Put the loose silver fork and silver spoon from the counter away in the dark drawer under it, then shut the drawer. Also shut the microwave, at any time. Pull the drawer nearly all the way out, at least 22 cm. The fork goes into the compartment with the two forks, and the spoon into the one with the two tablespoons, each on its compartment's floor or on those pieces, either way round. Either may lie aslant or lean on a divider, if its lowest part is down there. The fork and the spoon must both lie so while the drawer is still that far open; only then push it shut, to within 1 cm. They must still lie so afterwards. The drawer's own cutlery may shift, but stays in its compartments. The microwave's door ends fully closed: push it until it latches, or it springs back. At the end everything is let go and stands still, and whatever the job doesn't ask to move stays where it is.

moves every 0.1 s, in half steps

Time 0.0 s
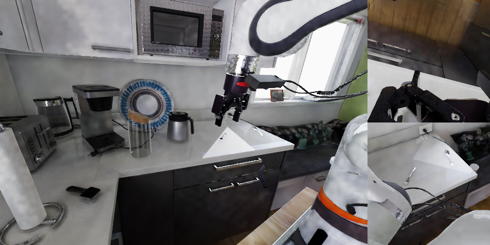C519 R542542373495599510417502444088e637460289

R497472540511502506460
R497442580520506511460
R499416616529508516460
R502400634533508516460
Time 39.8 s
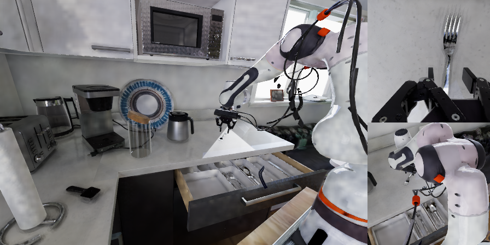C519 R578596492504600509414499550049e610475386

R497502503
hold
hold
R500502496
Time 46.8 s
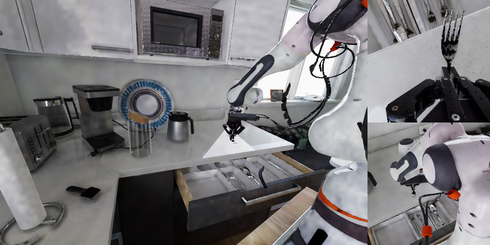C519 R580594454501600497400501505008e612458366

R518484419501484497491
R521484415501482497491
R521484411501480497491
R521484400501478497491
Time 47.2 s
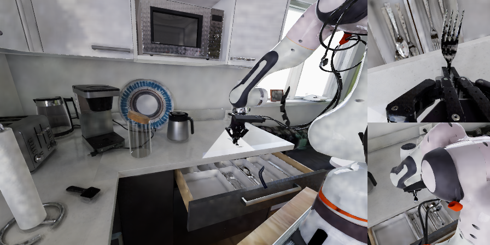C519 R581594442501600494400500495008e611455358

R522484423503484497491
R523482421505482496491
R523482416503480497491
R524484403503478497491
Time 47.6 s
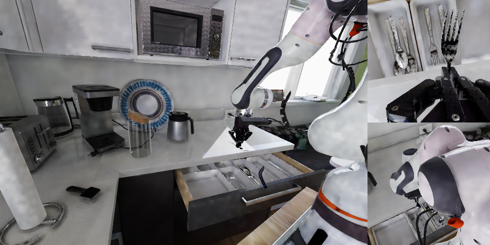C519 R582594431500600492401499486008e608451349

R523484425505484496491
R525494425505480496491
R521502422503476497491
R520512413503474497491
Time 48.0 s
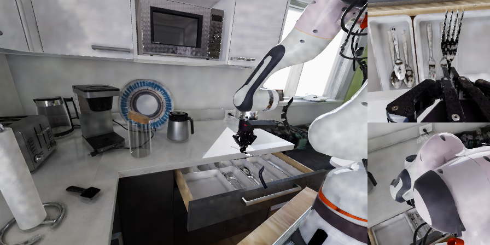C519 R584595419501599490403498476008e605450342

R517534428500482496491
R516554445501488493491
R514554466500494496491
R508570484
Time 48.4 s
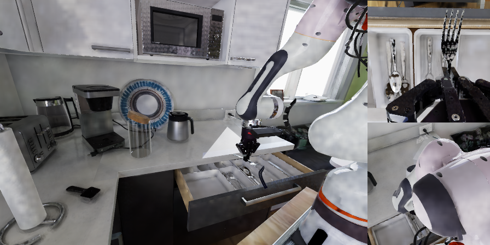C519 R585602410503599489405499469008e605450342

R506584498498500496491
R502582504
R498590510496504500491
R494594518
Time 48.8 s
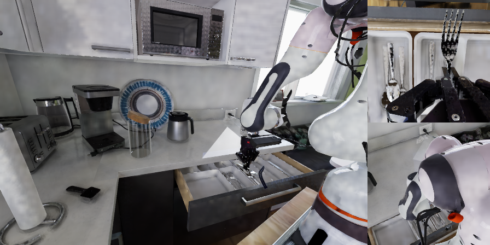C519 R587613409505599487405501468008e609454355

R491582521497504499491e518552610
R484584535505502502491e503556605
R477582549512502503491
R479560543514502503491
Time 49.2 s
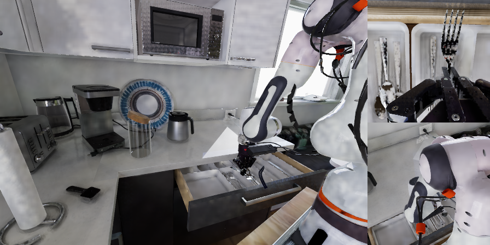C519 R585624413503599489405500469008e611461369

R481564543514502503491
R483570546519502503491
R486582539519502503491
R489594524517500504491
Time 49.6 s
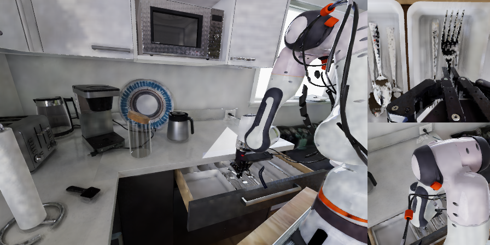C519 R584634418501600498405500469008e606468379

R490584513510500502491
R492568508507500501491
R493544509
R494526511
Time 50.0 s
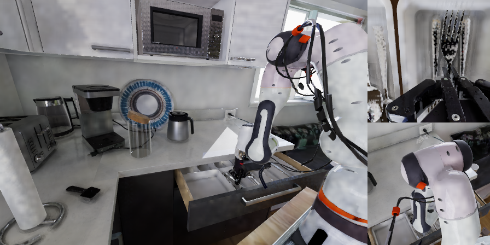C519 R583644419500600500405500469008e599477386

R495510509
R496502506
R496500506503500501515
R495500504502500499515
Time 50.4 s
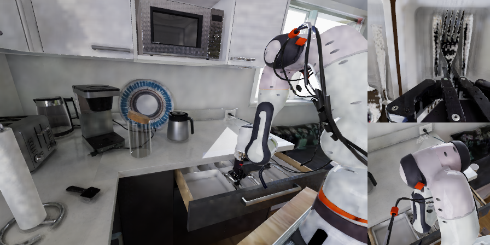C519 R583645419500600501405501469013e598478387

R495486504502500499515
R496470502502500499507
R497428499
R498388494
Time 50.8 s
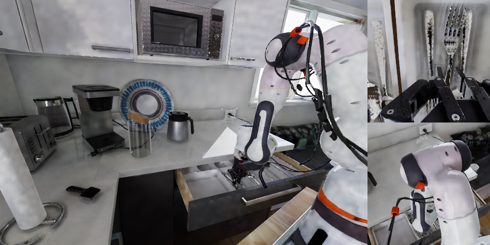C519 R582643420500600501405500469024e600476385

R509352490
R522332486
R556334483502498499500
R581346481502498499500
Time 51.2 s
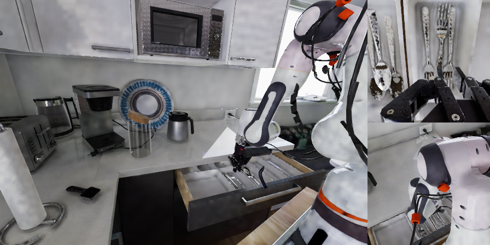C519 R582623423496600501404497471024e611462371

R600380480500496500500
R609410480502496499500
R601434483502496499500
R597444487502496499500
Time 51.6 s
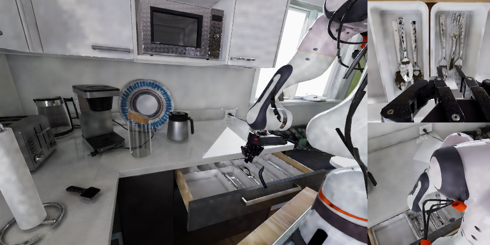C519 R596610423492600502404493471024e615454356

R592448492500496500500
R585450495500496500500
R563458495
R551460498
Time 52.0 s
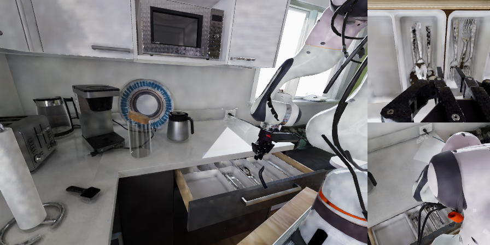C519 R607605423490599502405491471024e613451349

R543464499501496497500
R542466502
R542468502500498500500
R538470502
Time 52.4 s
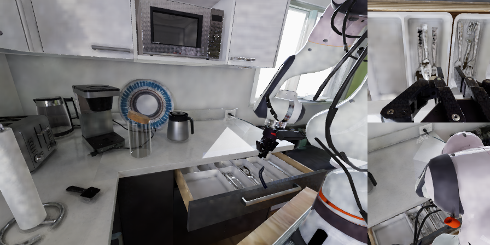C519 R612602423490599502405491470024e612450346

R531472502
R529474503
R527476502502498499500
R527476502
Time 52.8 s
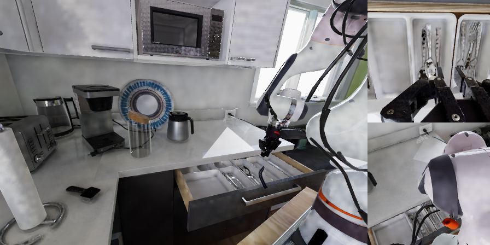C519 R615601424489599502405490469024e612450345

R524476501
R520478500
R513480501
R510482498
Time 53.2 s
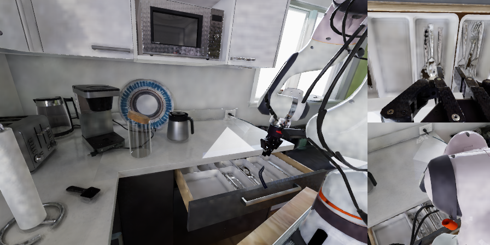C519 R617600424489599502405490469024e611450345

R508484499
R508484499
R508484499
R508486499
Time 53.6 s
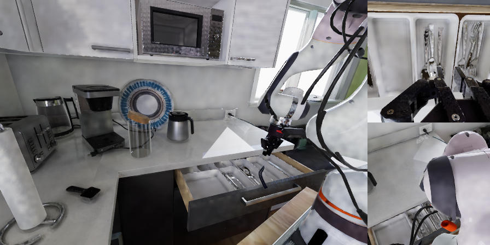C519 R618599424489599502405490469024e611450344

R506490500
R504494498
hold
hold
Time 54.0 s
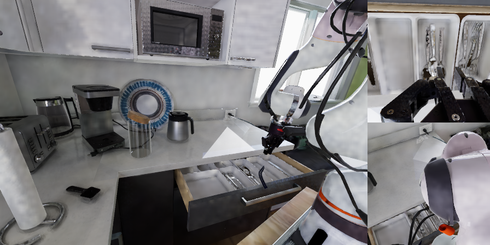C519 R618597424490599503405491469024e609449342

R499504498
R499504498
R499504498
R499504498
R499504498
R499504498
R497504499
hold
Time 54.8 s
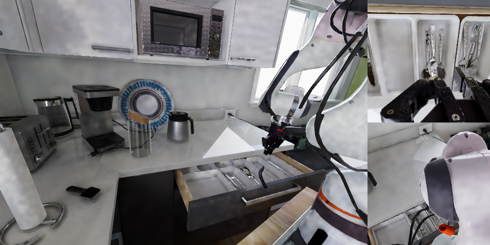C519 R618598423490599502405491469024e610449342

hold
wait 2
R526506489502500504476
R553510476501500508476
R576512464502500510478
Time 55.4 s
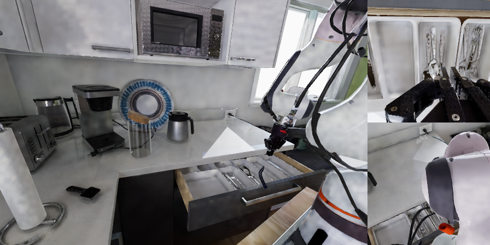C519 R622598422487599503406489469007e610449342

R586512457502500510488
R587512455502500510500
R585512453502500510500
R583512454502498510500
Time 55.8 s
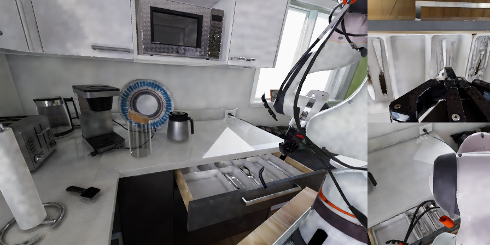C519 R635600415483598505406485469000e614449342

R583512454500498511500
R582512457500498511500
R582514457501498513500
R583514461501498513500
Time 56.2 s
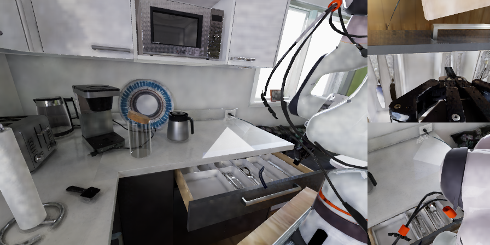C519 R648602407479598505407482468000e618450342

R584512462501498513500
R584522469501498513500
R585532471501498513500
R581540475501498513500
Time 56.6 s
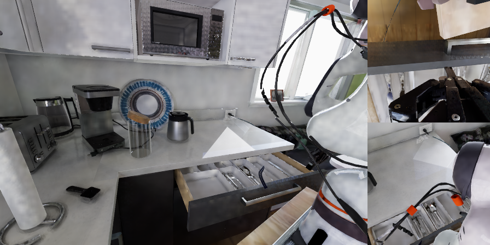C519 R660604401474596508408478468000e626451344

R565562485499496509500
R553580497499496507500
R537578506497496503500
R532588515
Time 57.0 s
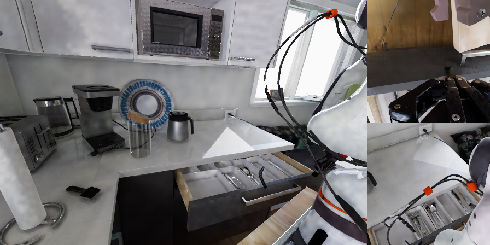C519 R666613399471595508409475468000e637455349

R530596520
R527586519
R521576528
R514564539
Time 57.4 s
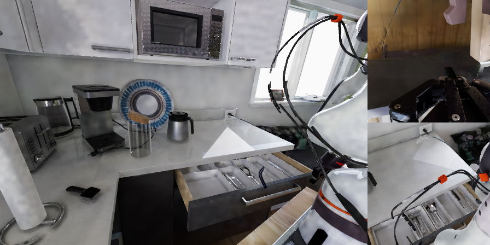C519 R668624401471595507409474468000e647462356

R508542544
R503526544
R500512541
R498506538
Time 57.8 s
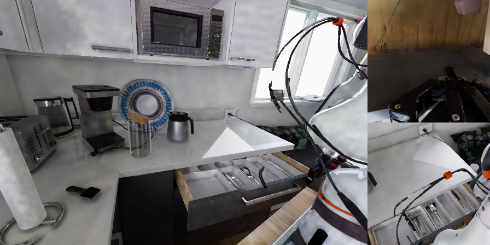C519 R668628406470595507410474466000e650465360

R497504538
R496504541
R491504551502502499500
R489504561504502500500
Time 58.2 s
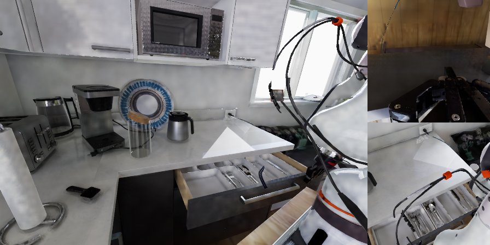C519 R667628408470595507410474465000e650466361

R483504579508502503500
R479506594512504503500
R473506611521504509500
R469508622528504510500e543538514
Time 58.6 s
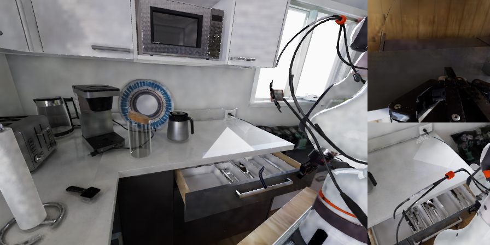C519 R664628418469594512410475464000e652468362

R469508622533504512500e551542509
R471508621536502513500
R471508621539502514500
R471508616537502515500
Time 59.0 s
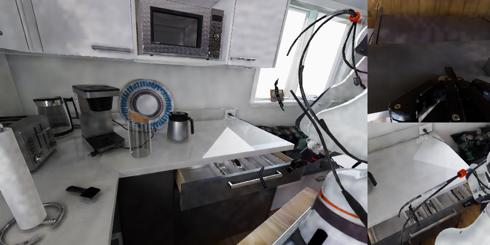C519 R659629432465590527411477461000e658473363

R472508618539502514500
R471508621539502516500
R471506621541502515500
R470506625544502516500
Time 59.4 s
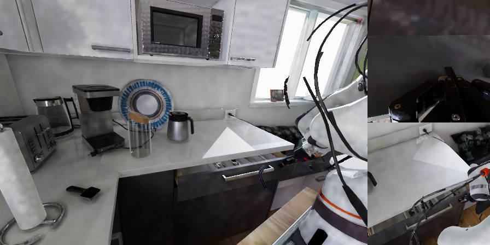C519 R655629445459582541413479456000e668481360

R472506629549504518500
R481504604539504516500
R485502593532506515500
R492500584526506511500
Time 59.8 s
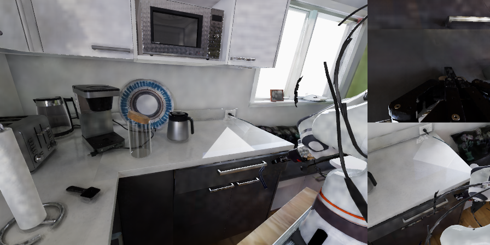C519 R650631456454570554415480452000e679494357

R494496574518506506500
R496492567512504503500
R499490559510504502500
R501488554506504500500
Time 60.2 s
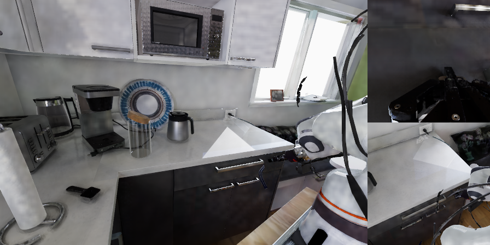C519 R649632461452567557415481452000e682500357

R501488549506504500500
R502488547
R504488542
R506488539
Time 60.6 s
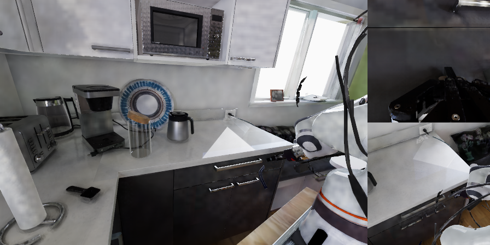C519 R648632464453567558415481451000e682501358

R507488536
R506488534
R507488532
R507488532
